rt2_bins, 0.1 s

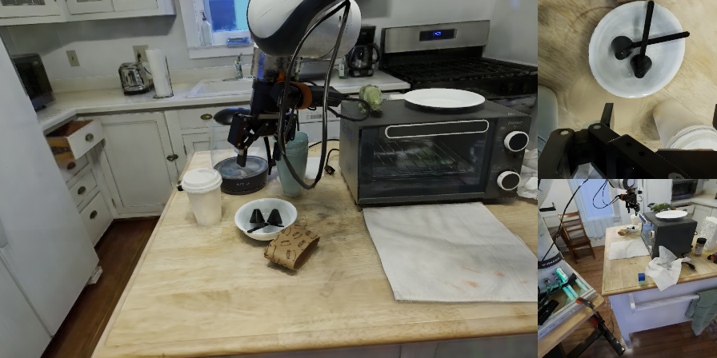R 782 128 159, 14 20 -97, -3 98 20, 88. Camera 298 471 424, 71 -53 -46, -63 -78 -7

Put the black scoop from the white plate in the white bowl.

0 128 128 128 128 128 128 1
